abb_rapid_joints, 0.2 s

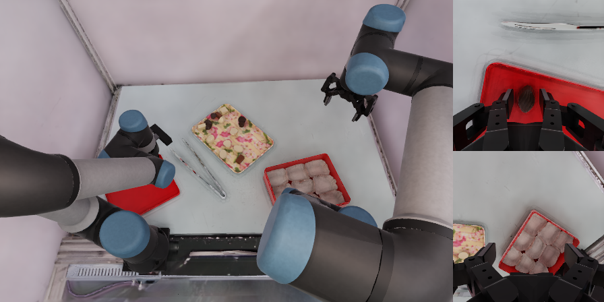R joints -205 -116 117 -89 -90 19, 326 -311 312, -3 1 -100, -69 -72 1, 85. L joints -206 -95 152 -147 -90 19, 306 308 30, 0 1 -100, -71 -71 0, 34. Camera -189 2 960, 51 3 -86, -1 -100 -4
T_ROB_R: MoveAbsJ [-205.1,-116.1,116.8,-88.8,-90.1,18.7], vmax, fine, tool0;
T_ROB_R: g_MoveTo 85.0;
T_ROB_L: MoveAbsJ [-205.9,-95.0,152.0,-146.8,-89.9,19.2], vmax, fine, tool0;
T_ROB_L: g_MoveTo 33.7;

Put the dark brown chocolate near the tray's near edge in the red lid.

T_ROB_L: MoveAbsJ [-205.9,-95.7,151.8,-145.9,-89.9,19.2], vmax, fine, tool0;
T_ROB_L: g_MoveTo 34.3;
